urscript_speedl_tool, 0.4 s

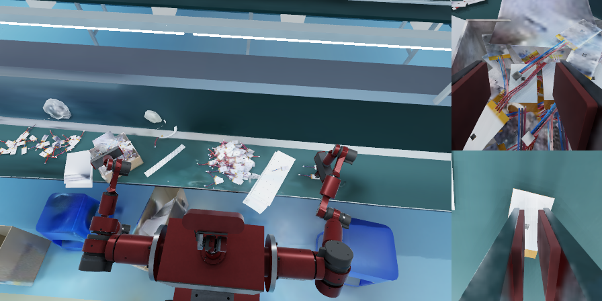R 560 1310 655, 1 100 0, 10 0 -100, 8. L -676 1203 739, -47 63 61, 79 0 61, 41. Camera 1335, 1 84 53, 100 -1 0

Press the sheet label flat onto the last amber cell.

speedl(in_tool([0.000, -0.006, 0.020, -0.01, 0.00, 0.51]), a=5) # right
rq_move(233) # right
speedl(in_tool([0.000, 0.000, 0.000, 0.00, 0.00, 0.00]), a=5) # left
rq_move(139) # left
